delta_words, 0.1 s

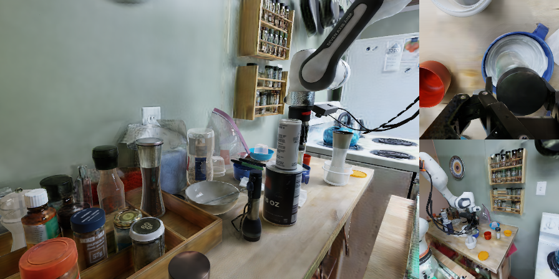R 321 213 777, 2 100 0, -70 2 -72, 56. Camera 313, 0 22 98, 100 -2 0

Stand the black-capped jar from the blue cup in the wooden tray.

R left 2 down 2 near 2 tipleft 1 close 28
